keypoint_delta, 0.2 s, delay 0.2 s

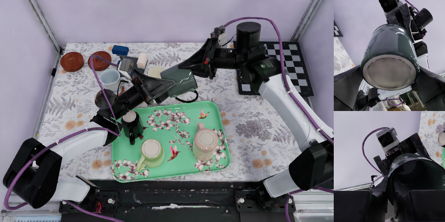R 32 568 487, -93 23 29, 22 97 -5, 8. L -5 623 456, 83 -27 48, -5 -91 -42, 88. Camera 948, -2 86 51, 100 3 0

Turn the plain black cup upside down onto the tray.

R499498500502506499499491500 L508493502498495497498502504
